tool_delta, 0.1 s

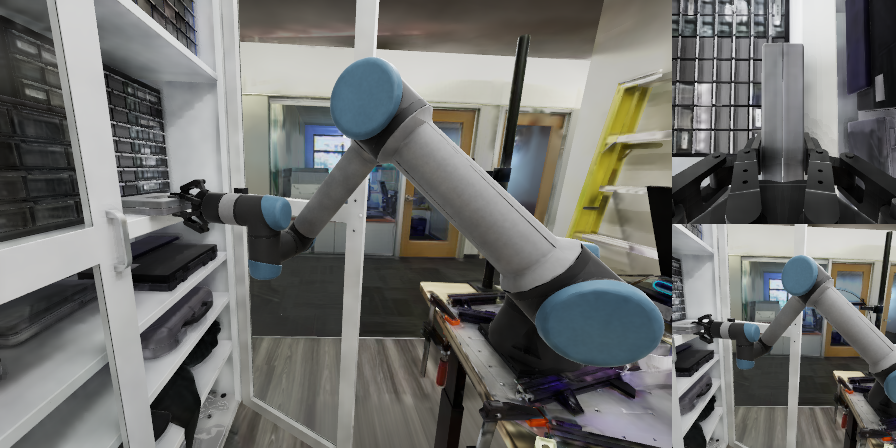R -399 101 637, -96 0 27, 0 100 0, 31. Camera 371, 1 21 98, 100 -4 0

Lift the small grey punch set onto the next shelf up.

R499503501500500500469
